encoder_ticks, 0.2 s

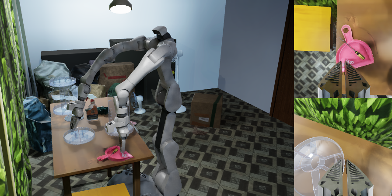R joints 10 -17 -134 -50 124 -25 -6, 545 -139 24, 39 14 -91, 34 -94 0, 16. L joints -34 52 150 -86 -133 40 17, 309 375 62, 0 0 -100, -4 -100 0, 10. Base. Camera 770 1783 957, -39 -86 -34, -91 41 0
2164,1859,528,1484,3456,1767,1978,16,1661,2634,3759,1073,536,2498,2239,10,0,0,2048

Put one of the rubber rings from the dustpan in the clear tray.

2164,1859,528,1484,3456,1767,1978,18,1645,2633,3758,1058,513,2506,2264,4,0,0,2048
